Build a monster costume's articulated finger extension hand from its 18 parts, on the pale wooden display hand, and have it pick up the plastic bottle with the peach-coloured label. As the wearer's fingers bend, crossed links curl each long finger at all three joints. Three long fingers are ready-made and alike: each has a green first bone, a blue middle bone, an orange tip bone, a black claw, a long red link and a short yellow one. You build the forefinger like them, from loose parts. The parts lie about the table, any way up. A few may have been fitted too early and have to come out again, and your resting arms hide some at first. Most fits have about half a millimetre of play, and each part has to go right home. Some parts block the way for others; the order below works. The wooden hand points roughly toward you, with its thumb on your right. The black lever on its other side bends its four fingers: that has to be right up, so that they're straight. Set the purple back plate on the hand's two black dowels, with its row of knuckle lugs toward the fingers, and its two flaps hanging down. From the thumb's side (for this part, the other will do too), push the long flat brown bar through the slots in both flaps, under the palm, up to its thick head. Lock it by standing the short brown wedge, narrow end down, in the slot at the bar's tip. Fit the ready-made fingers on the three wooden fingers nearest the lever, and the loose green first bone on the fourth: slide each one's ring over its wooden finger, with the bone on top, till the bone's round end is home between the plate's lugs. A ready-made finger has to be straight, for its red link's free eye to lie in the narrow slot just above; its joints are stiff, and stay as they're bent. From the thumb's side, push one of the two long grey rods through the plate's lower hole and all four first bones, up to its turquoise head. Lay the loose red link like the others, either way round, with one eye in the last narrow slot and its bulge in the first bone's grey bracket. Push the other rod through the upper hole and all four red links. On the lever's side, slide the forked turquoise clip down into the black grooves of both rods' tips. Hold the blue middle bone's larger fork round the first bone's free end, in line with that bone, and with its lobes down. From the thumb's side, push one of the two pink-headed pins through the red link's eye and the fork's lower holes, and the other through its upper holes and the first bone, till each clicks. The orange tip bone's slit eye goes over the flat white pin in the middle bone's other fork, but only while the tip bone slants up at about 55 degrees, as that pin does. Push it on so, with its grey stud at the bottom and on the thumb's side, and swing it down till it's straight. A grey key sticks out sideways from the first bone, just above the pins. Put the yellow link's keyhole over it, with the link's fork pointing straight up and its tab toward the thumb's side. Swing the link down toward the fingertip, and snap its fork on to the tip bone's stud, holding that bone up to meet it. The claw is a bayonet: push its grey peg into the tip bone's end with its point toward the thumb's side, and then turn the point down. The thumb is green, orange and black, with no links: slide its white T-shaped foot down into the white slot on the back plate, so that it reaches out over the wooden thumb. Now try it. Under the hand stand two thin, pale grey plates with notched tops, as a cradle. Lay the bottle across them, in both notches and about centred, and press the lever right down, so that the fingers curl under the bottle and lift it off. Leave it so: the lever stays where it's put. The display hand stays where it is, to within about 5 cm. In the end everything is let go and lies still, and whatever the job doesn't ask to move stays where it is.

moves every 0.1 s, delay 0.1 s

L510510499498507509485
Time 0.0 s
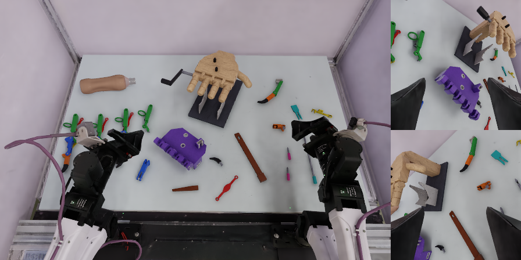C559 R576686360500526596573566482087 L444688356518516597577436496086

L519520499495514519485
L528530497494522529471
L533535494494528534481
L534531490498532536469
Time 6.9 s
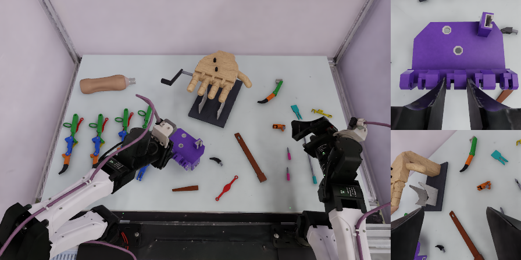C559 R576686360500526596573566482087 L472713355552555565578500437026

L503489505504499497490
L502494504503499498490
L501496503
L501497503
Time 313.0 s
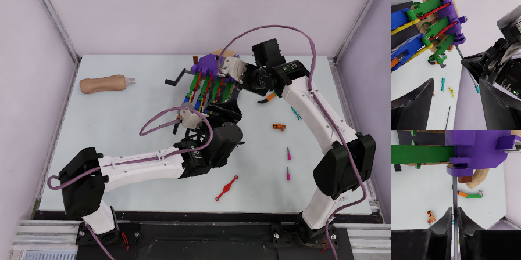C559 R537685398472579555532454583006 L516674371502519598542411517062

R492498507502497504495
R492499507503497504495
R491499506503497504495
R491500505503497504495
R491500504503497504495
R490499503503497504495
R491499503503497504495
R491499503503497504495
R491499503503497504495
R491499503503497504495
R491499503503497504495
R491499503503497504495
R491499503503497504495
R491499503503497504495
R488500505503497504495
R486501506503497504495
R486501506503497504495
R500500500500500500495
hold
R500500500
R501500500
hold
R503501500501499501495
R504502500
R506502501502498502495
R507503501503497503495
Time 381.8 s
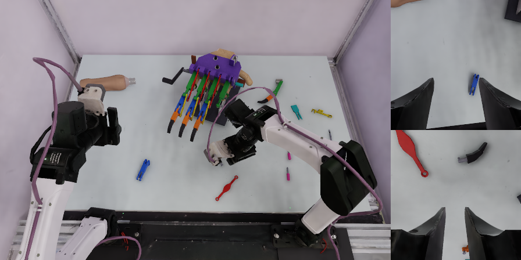C559 R526718354470595500460487591025 L432674356508555583600499491062

R501439555507519541500
R505435555509517540500
R510432554513515538500
R513430554516514537500
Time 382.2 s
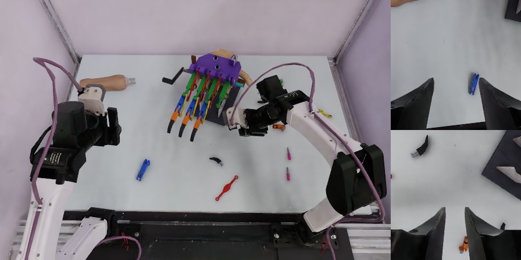C559 R532706370443581515490475596025 L432674356508555583600499491062

R513432550518512535500
R513433548520510534500
R504443544521507531500
R497454539521505529500
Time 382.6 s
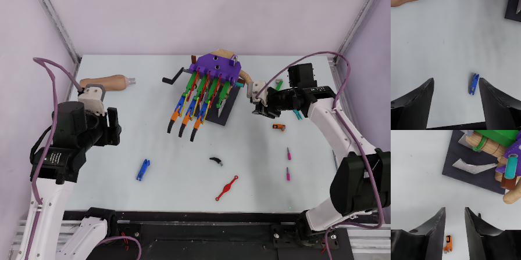C559 R539692385427559535515464592025 L432674356508555583600499491062

R488467529519502527500
R484473524518500526500
R487472517515499520500
R491471512513498514500
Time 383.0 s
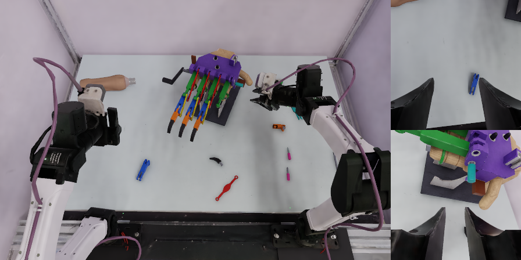C559 R538689393419538546529459586025 L432674356508555583600499491062

R496475508510498508500
R498483504507498505500
R500489502505499504500
R500490501505499503500
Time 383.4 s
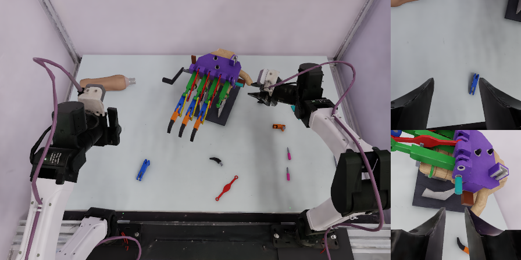C559 R536684396417529548532455583025 L432674356508555583600499491062

R500493501504499503500
R501495500503499501500
R502496500
R502497500
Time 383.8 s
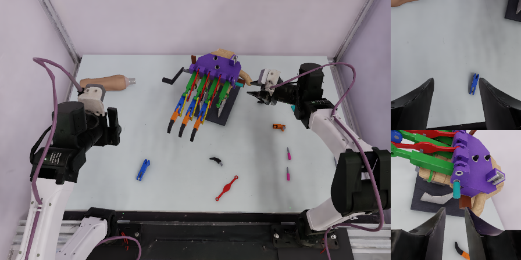C559 R535683396416526547532454583025 L432674356508555583600499491062

R502498500
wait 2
R494500504
R487501507
R487502507
R485503510
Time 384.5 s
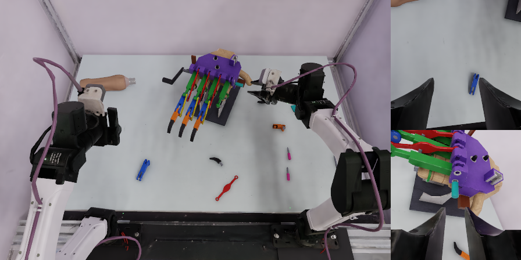C559 R535682396415525547532453582025 L432674356508555583600499491062

R485505513
R485507515498503500500
R487505515499503500500
R488501514500503500500
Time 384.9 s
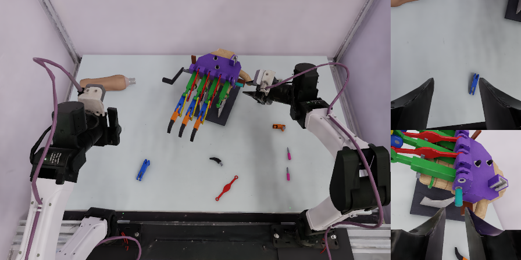C559 R532684397415525546531453583025 L432674356508555583600499491062

R489499515501503500500
R488499515500503499500
R487499515
R490499514
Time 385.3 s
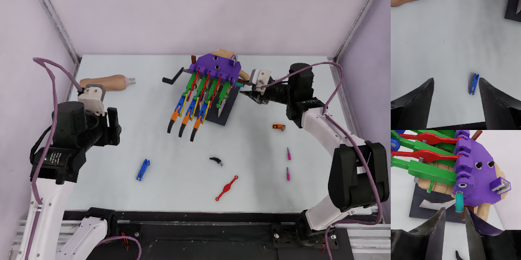C559 R529684398415526547531453582025 L432674356508555583600499491062

R493499511
R496500510
R496500509
R496500509
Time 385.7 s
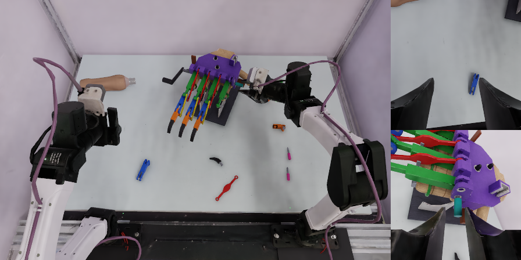C559 R528684399416526547532453582025 L432674356508555583600499491062

R495500509
R496500508
R497501505
R499500502
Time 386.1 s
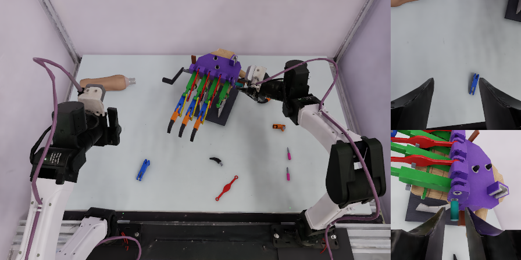C559 R527684401416526548532453582025 L432674356508555583600499491062

hold
hold
R499499499500500500495
R500499499501500500495
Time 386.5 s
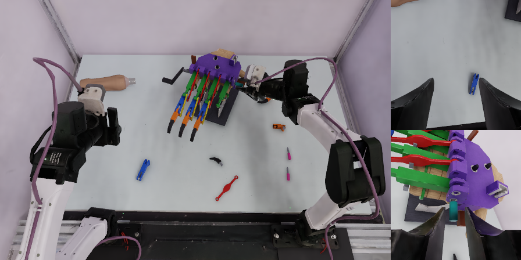C559 R527684401417527549533453582025 L432674356508555583600499491062

R500499499501500500495
R500499500501500500495
R500499500501500500495
R500499500501500501495
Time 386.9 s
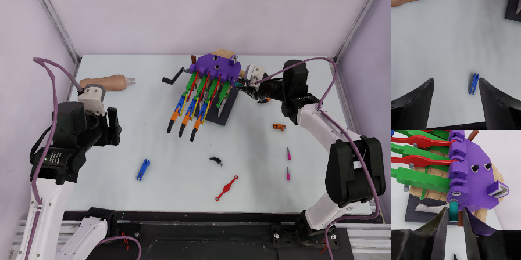C559 R527684401417527549533453582019 L432674356508555583600499491062

R500499500501500500495
R500500499500500500495
R500500499501499500495
R501500500501500500495
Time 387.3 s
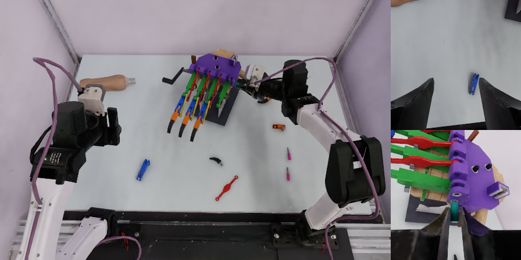C559 R527684401417526549533454582013 L432674356508555583600499491062

R501499500501500500495
R501499501501500500495
R501499501501500500495
R501499501501500500495
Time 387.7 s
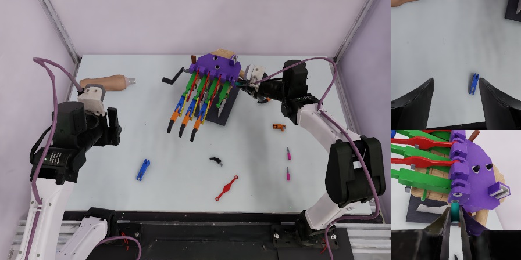C559 R527684401417527548533454582011 L432674356508555583600499491062

R502499501501500500508
hold
hold
hold
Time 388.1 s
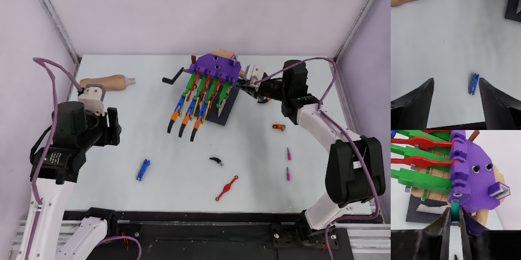C559 R527685401417527548533454582011 L432674356508555583600499491062

R498500501
R497500502
R496500502
R496500504
R496500504
R496500504
R496500504
R496500504
R497500503
R499500502
R500500500
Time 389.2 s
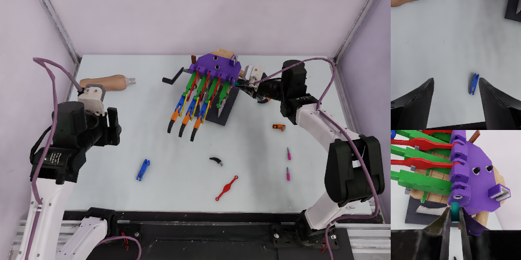C559 R526685401416526548533453582011 L432674356508555583600499491062

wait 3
R500500500500500500520
R500500500500500500520
R500502499499500500515
R500505497497500499500
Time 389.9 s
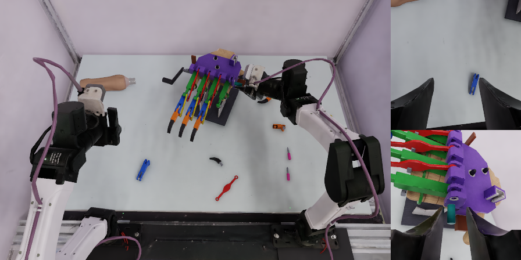C559 R526683402416524549533451580030 L432674356508555583600499491062

R500506497496500499500
R500506497496500499500
R500506497496500499500
R500505497497500500500
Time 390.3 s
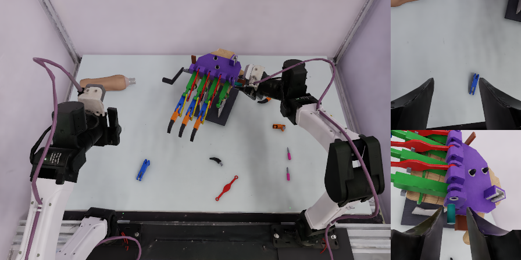C559 R526684402417525549533451581030 L432674356508555583600499491062

R500503498
hold
hold
R500493494
R500485489
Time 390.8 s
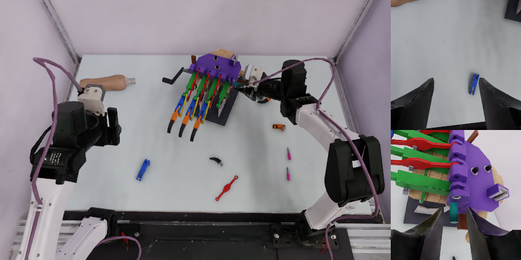C559 R526684402417526549533453582030 L432674356508555583600499491062

R510481483
R521476479
R524476474502499498500
R524484469500499496500
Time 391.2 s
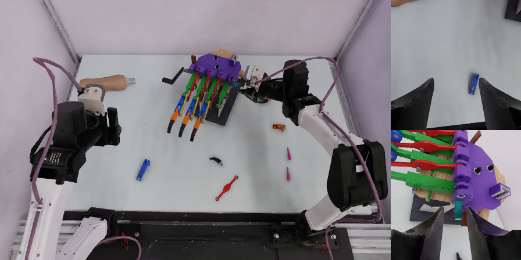C559 R528681398417527549533454582030 L432674356508555583600499491062

R509511462494497487500
R496533457490495479500
R493550448487492469500
R494557441487489463500
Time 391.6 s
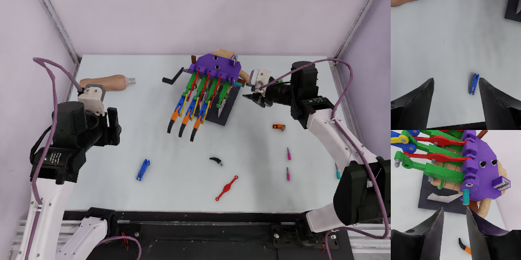C559 R530682389419538545526454585030 L432674356508555583600499491062

R505550435489486459500
R514541434492483457500
R519533434494479458500
R521530434495476458500
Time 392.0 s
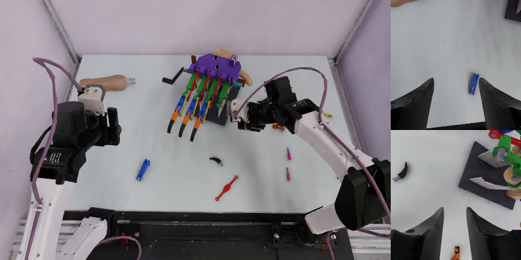C559 R526699370435571526497463593030 L432674356508555583600499491062

R520531437495474459500
R519530441495473460500
R510533449497473463500
R504538457498474465500
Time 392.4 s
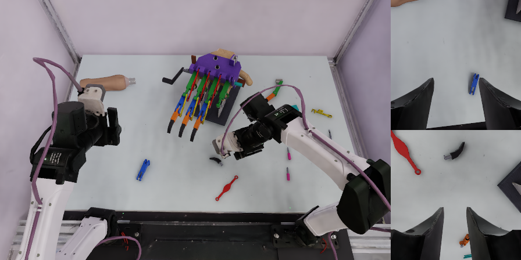C559 R527709351462592507460477589030 L432674356508555583600499491062

R499540466500478469500
R499540472501482473500
R502534478502486478500
R504529482503489481500
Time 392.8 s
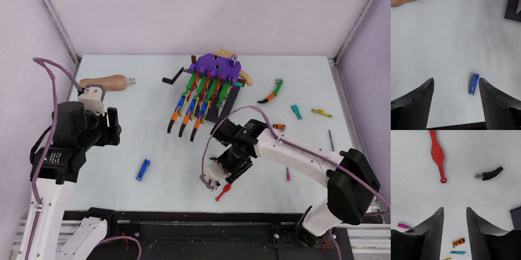C559 R523720339488599500434492575030 L432674356508555583600499491062

R507519489502494487500
R509512495502498492500
R511507499501501495500
R510506499500502496500
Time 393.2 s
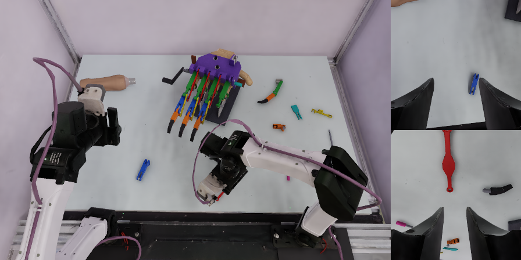C559 R522724336499600502427498568030 L432674356508555583600499491062

R510506498499502497500
R510506497498501497500
R508506497498501497500
R506503498
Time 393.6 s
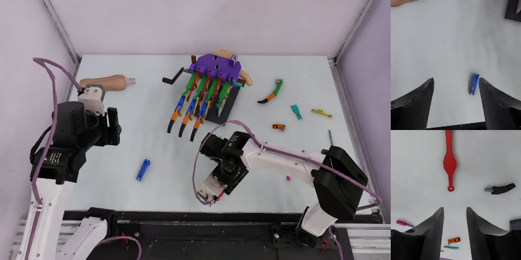C559 R523725336500600503427498569030 L432674356508555583600499491062

R503501499
R503501499
R503501499
R503501499
R503501499
R502501499
hold
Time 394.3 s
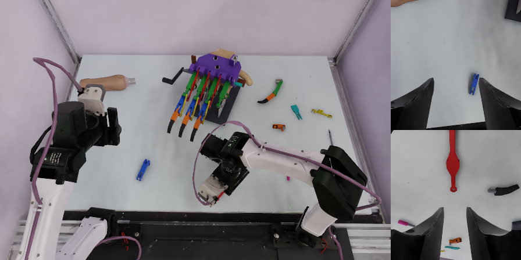C559 R524726335501600502427500569030 L432674356508555583600499491062

hold
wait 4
R499511500
R498520499
R497520500
